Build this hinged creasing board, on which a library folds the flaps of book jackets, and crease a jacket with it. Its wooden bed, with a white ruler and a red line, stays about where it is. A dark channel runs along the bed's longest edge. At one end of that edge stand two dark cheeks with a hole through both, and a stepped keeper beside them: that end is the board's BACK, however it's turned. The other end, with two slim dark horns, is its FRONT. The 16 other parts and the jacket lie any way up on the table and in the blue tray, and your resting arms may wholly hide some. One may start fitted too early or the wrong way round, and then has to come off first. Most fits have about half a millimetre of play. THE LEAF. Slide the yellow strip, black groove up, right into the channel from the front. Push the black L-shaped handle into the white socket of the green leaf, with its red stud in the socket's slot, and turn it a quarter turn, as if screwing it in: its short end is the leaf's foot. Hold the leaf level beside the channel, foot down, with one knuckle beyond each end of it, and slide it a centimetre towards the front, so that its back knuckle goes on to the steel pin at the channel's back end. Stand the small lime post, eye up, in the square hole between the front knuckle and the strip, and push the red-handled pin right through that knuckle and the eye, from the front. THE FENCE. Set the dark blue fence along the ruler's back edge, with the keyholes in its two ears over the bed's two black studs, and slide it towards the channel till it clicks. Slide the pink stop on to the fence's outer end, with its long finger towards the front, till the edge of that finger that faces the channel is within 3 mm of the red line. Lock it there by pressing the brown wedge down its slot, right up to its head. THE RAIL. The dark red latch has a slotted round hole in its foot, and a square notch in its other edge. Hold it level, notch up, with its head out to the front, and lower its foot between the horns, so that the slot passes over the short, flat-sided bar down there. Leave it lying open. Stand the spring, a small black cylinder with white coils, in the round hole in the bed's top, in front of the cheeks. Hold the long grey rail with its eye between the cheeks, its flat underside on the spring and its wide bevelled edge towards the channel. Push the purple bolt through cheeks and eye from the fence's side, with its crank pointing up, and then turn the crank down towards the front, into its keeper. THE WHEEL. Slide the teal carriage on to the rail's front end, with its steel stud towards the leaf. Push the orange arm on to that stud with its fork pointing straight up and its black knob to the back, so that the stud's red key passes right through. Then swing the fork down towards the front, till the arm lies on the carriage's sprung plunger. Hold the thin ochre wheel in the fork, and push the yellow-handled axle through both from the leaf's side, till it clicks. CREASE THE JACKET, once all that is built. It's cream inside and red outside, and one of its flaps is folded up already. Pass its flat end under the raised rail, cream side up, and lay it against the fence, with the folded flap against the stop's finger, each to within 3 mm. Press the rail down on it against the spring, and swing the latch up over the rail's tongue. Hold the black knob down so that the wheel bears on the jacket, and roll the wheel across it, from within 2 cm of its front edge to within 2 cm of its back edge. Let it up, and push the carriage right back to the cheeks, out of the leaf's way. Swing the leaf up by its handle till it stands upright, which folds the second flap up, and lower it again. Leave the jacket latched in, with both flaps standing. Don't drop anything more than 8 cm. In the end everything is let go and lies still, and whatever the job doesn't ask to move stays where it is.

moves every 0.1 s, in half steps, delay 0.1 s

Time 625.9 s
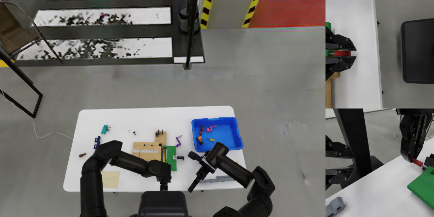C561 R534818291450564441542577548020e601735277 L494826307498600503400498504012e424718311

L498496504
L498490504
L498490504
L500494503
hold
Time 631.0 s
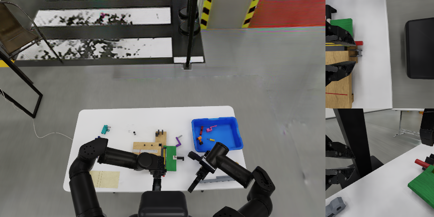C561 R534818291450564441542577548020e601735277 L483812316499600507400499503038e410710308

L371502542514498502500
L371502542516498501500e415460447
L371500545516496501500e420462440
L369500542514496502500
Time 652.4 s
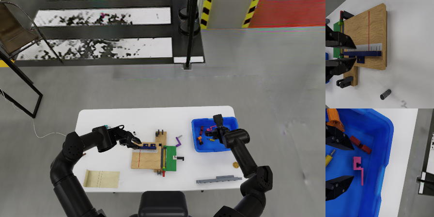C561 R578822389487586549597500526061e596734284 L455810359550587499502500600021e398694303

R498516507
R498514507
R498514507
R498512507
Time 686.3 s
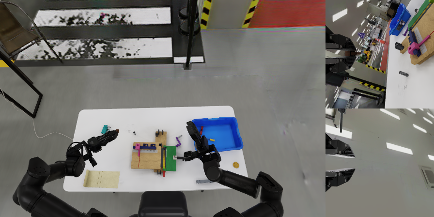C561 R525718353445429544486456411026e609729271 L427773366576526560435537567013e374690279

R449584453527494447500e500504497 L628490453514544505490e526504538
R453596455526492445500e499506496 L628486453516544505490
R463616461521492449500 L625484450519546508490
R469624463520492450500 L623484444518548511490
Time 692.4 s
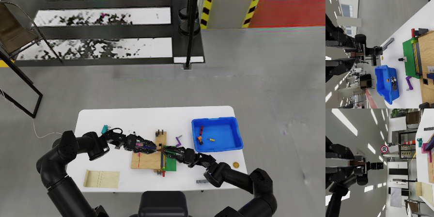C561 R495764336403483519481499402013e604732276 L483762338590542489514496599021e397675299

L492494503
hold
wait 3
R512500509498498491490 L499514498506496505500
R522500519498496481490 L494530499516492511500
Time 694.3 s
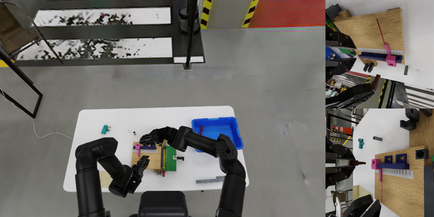C561 R457796361425566503496501400013e566717309 L469809337533558574494422563021e423695313

R479550506498500494490 L501526494508492507500
R494534499 L510512493
R503520498
R499510496 Le485508496
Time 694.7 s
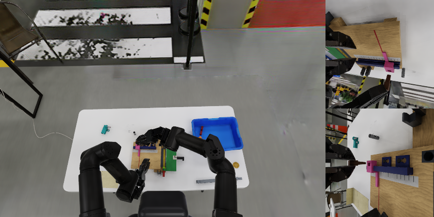C561 R452803363427569503496501400013e556720310 L469814336527556578496419559021e423707313

R498504494 Le485508496
R500504497
R500504497
R500504497
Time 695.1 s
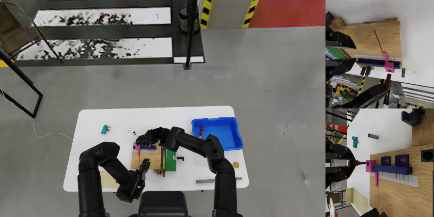C561 R452804363428569503497501400013e555721310 L470814336527556578496419559021e421708312

R500504497
hold
hold
hold
hold
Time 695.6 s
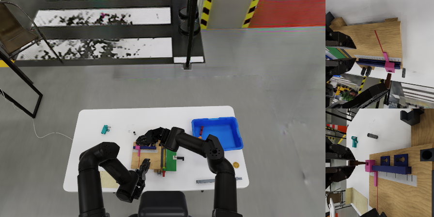C561 R452804362428569503497500400013e555721310 L470814336527556578496419559021e421708312

R500504497500500497490
R500508497
R499506498
hold
hold
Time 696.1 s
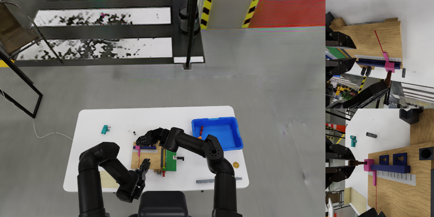C561 R452805362428570503497500400013e555721310 L470814336527556578496419559021e421708312

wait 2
R500504500
R500508500
R500512500
R500512500
R502512499
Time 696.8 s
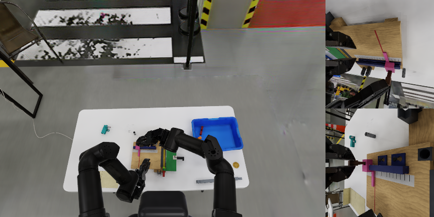C561 R452807362428570503497501400013e554722310 L470814336527556578496419559021e421708312

R502510499
R502506499
R499502498
hold
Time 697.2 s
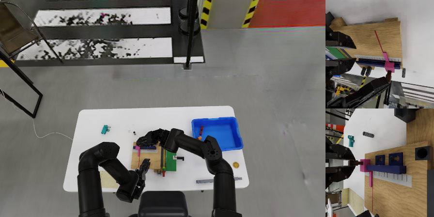C561 R452808362428570503497501400013e554723309 L470814336527556578496419559021e421708312

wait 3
R500504500
R500510500
R500512500
R502512499
R503516498
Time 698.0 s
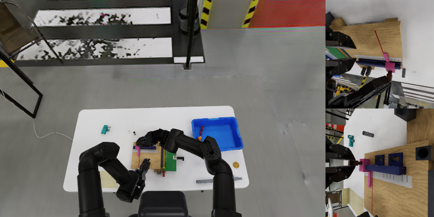C561 R452809362428569503497501400013e553724309 L470814336527556578496419559021e421708312

R503516498
R503516498
R503516498
R503516498
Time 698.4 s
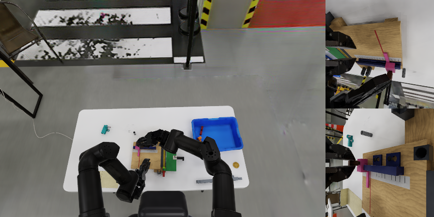C561 R452811362428569503497501400013e552725309 L470814336527556578496419559021e421708312

R503516498
R503516498
R505514496
R506512498e501514494
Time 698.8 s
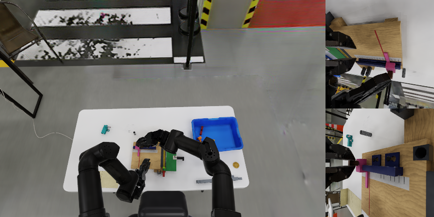C561 R451812362428569503497501400013e552726308 L470814336527556578496419559021e421708312

R506512498e501514494
R506512498
R506512498
R506512498
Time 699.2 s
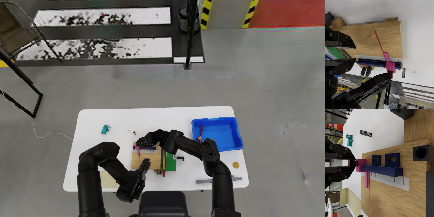C561 R451812362428569503497501400013e552727308 L470814336527556578496419559021e421708312

R506512498
R506510498
R506510498
R506510498
R506510498
R506510498
R506510498
R506510498
R506510498
R506510498
R506510498498500497514
R506510498498500497509
R506510498500502497507
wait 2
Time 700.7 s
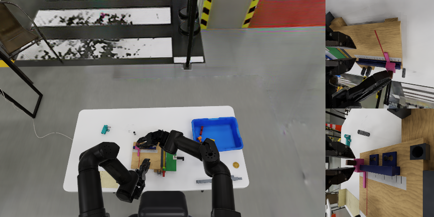C561 R452813362428570503497501400021e552727308 L470814336527556578496419559021e421708312

hold
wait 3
R504488502
R508476501500498503500
R518466504
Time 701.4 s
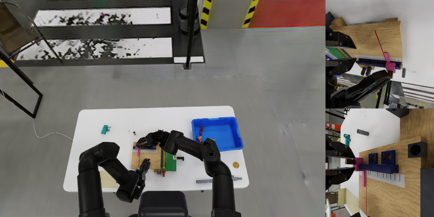C561 R453813361429570502497500400021e553727308 L470814336527556578496419559021e421708312

R524464505
R521468504
R515474504
R507484502
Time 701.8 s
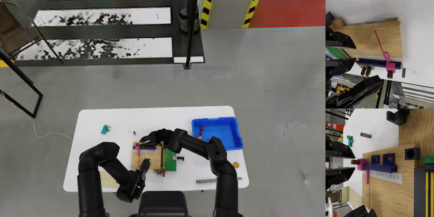C561 R458808361428570502497500400021e559724308 L470814336527556578496419559021e421708312

R500490503
R497494502
R497494502
R497494502
R497494502
R498494504
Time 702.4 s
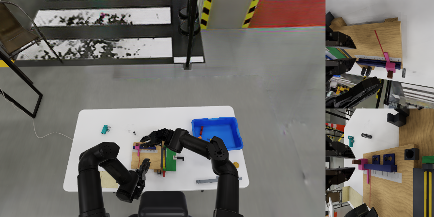C561 R458807361428569502497500400021e560723308 L470814336527556578496419559021e421708312

R500496503
hold
hold
hold
R488510501498502497513
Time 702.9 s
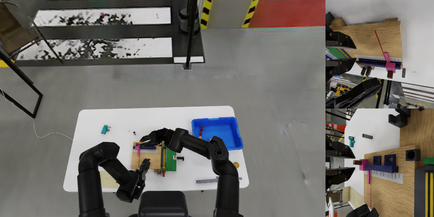C561 R458806362428569502497500400021e560723309 L470814336527556578496419559021e421708312

R480516503494502495513
R472516499494500495510
R480518500495502496500
R489514498
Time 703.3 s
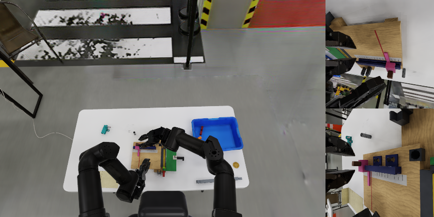C561 R455808363430571501496497400033e554723309 L470814336527556578496419559021e421708312

R490512497
R489512496
R485514494
R486514495
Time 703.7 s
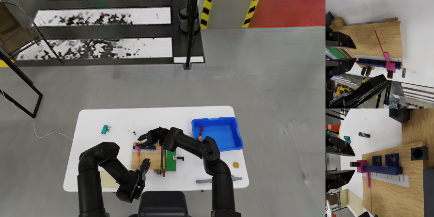C561 R453810363430572501495497400033e551725309 L470814336527556578496419559021e421708312

R489514496
R494510495
R496506495
R498504494
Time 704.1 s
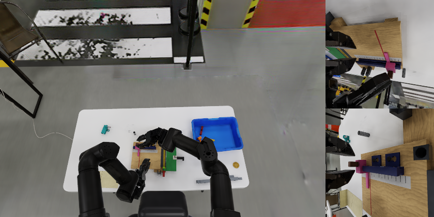C561 R451812363430572501495496400033e549726308 L470814336527556578496419559021e421708312

R498504494
R499504496
R500504497
R499504496
R499502496
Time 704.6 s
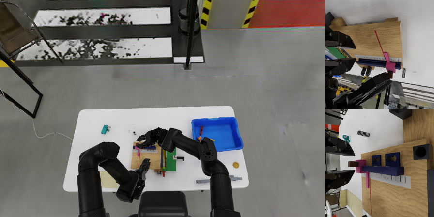C561 R451812363430572501495496400033e549726308 L470814336527556578496419559021e421708312

hold
hold
hold
R500502500499500498466
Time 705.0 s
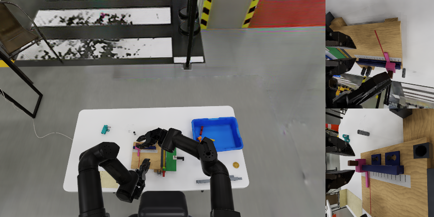C561 R451812362430572500495496400033e549726308 L470814336527556578496419559021e421708312

R500500500499500498466
R500500500500500500475
R501500502500500500488
R501498502500500500488
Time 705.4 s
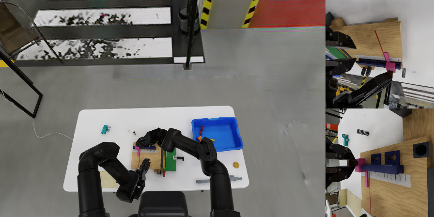C561 R451812362431572500496496400013e549726308 L470814336527556578496419559021e421708312

R500498503500500500488
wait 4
R500498500
R500496500
R500492500
R501492502
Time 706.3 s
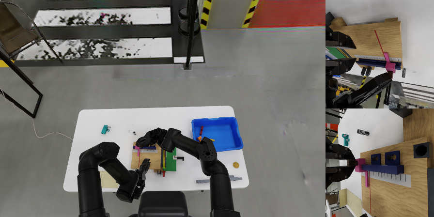C561 R451812362431572500496496400013e549726309 L470814336527556578496419559021e421708312

R503492500
R506492501
R506494501
R507496502
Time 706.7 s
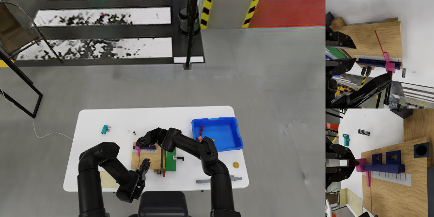C561 R452811362431572500496496400013e549725309 L470814336527556578496419559021e421708312

R507498502
R505498504
R504498502
R504498502
R504498502
R504500502
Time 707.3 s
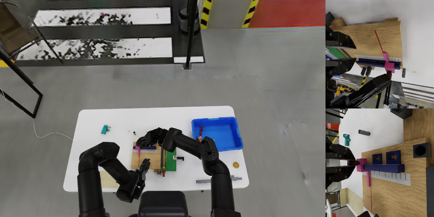C561 R452811362430572500496496400013e550725309 L470814336527556578496419559021e421708312

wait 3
R502504503
R502506503
R501510502
R500512500
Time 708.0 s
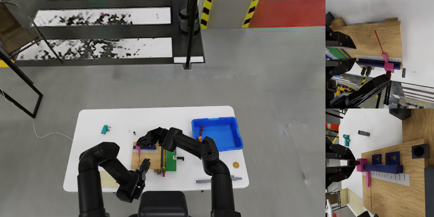C561 R453811362430572500496495400013e550725309 L470814336527556578496419559021e421708312

R500512500
R501512502
R503512500
R503512500
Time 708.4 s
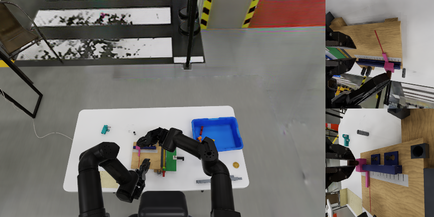C561 R452812362430571500496495400013e550726308 L470814336527556578496419559021e421708312

R503512500
R504512499
R504510499
R503510500
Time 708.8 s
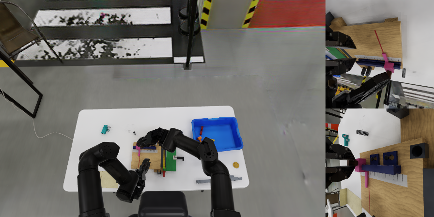C561 R452812362430571500496495400013e550726308 L470814336527556578496419559021e421708312

R503510500
R503510500
R503508500
R504508499
R504508499
R503508500
R503508500
R503508500
R504508499
R504508499
R503508500
R503504500500500500514
R500500500500500500509
R500500500500500500507
R496500495
R501492494
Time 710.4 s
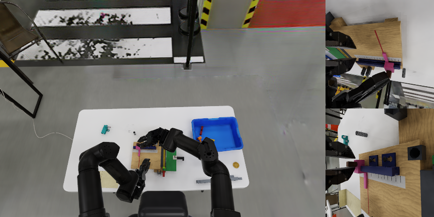C561 R453813363430572500495496400021e550726308 L470814336527556578496419559021e421708312

R508486494
R516476495
R520470497
R518472497
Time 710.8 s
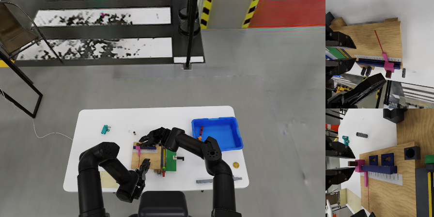C561 R457810363430572500495496400021e554724309 L470814336527556578496419559021e421708312

R512476496
R501486494
R495492496
R494494495
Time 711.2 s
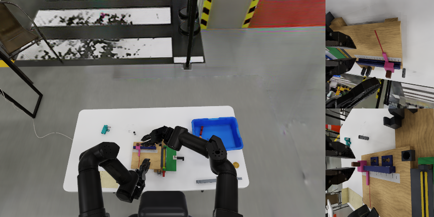C561 R460807363430572500495496400021e558722309 L470814336527556578496419559021e421708312

R494496495
R494496495
R495498496
R495498496
R495498496
R496498498
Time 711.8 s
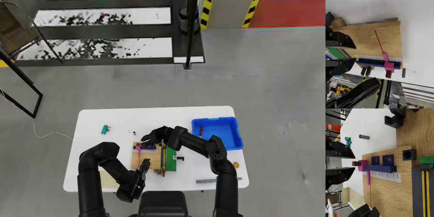C561 R459807363430571500496496400021e558722309 L470814336527556578496419559021e421708312

hold
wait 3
R521496504504494495507
R540494507507486490507
R583492520517474480505
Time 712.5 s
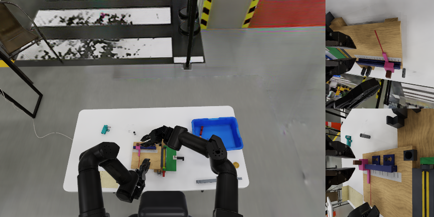C561 R461806362431573498499497400024e559720310 L470814336527556578496419559021e421708312

R615492526522464473500
R633492532524462469500
R635498533525460466500
R633500530525460466500
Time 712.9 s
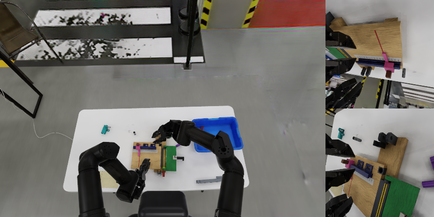C561 R482804367447585494526510404027e565712310 L470814336527556578496419559021e421708312

R636502530526460468500
R637504529526460468500
R636506527523460467500
R635506528523460467500
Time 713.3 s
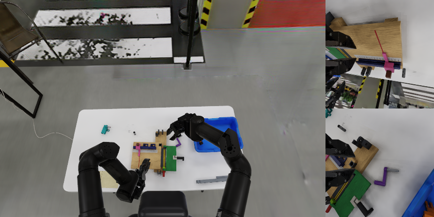C561 R508804373469595498557517420027e571705310 L470814336527556578496419559021e421708312

R637508532524462469500
R636508530524462469500
R636510527523460467500
R633514527523460467500e494442502
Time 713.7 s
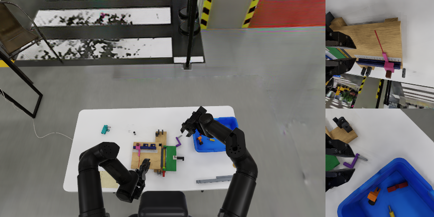C561 R534805379490599510582514444027e575699309 L470814336527556578496419559021e421708312

R633518527524462469500e451416515
R625522523519468468500
R615526519514476472500
R567526512507488482500
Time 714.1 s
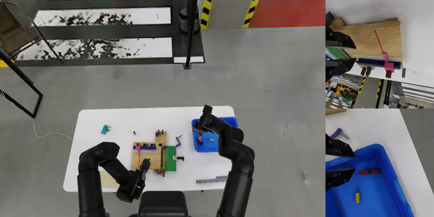C561 R555809384502597524594506468027e570689310 L470814336527556578496419559021e421708312

R534520505501496492500
R510512503
R508510497
R505504496
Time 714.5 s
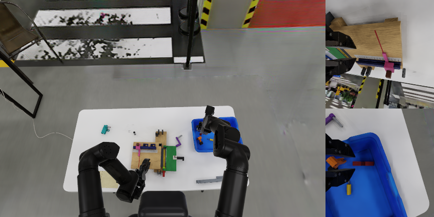C561 R561812386506596526596502471027e566690311 L470814336527556578496419559021e421708312

R503504498
R503504498
R503504498
R503504498
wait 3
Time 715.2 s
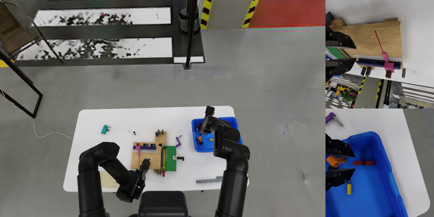C561 R561813385506596526596501471027e566691311 L470814336527556578496419559021e421708312

hold
R502522506
R503540510
R502548506499498498500
R500540507
R501522504
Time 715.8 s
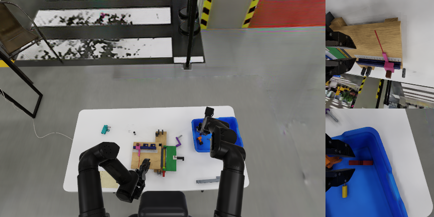C561 R562819387507596526596501471027e564697312 L470814336527556578496419559021e421708312

R502518503
R501518504
R500520503
R497516502
